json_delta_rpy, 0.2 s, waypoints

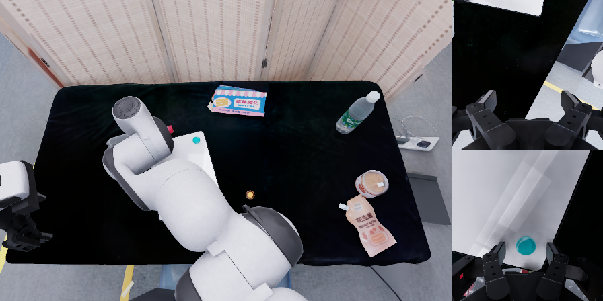R 579 291 28, 8 6 -100, -59 80 1, 56. L 284 409 308, -3 -2 -100, -86 -51 3, 85. Camera 245 -6 859, 39 4 -92, 8 -100 -1

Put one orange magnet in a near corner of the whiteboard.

{"right": {"position": {"x": -3.2, "y": -6.3, "z": 11.3}, "rotation": {"roll": 0.1, "pitch": 0.3, "yaw": 0.1}}, "left": {"position": {"x": -0.2, "y": 0.0, "z": -0.1}, "rotation": {"roll": 0.0, "pitch": 0.0, "yaw": 0.1}}}
